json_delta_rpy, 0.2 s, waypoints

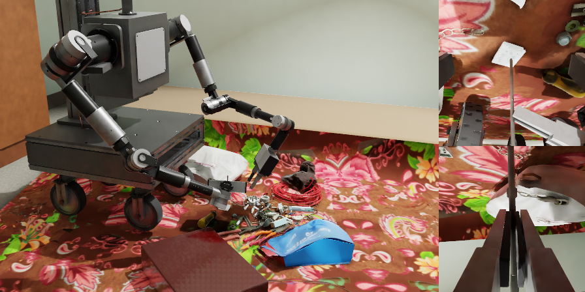R 353 125 114, -28 86 -42, -96 -29 5, 3. L 439 181 121, -46 -21 -86, 41 -91 0, 67. Camera 944 -1618 967, -32 88 -34, 94 34 0

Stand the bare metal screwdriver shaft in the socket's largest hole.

{"right": {"position": {"x": -0.4, "y": 0.2, "z": -4.2}, "rotation": {"roll": 0.4, "pitch": -0.8, "yaw": 0.7}, "grip": 0.00}, "left": {"position": {"x": 0.5, "y": -0.5, "z": -0.3}, "rotation": {"roll": 0.0, "pitch": -0.1, "yaw": 0.1}}}
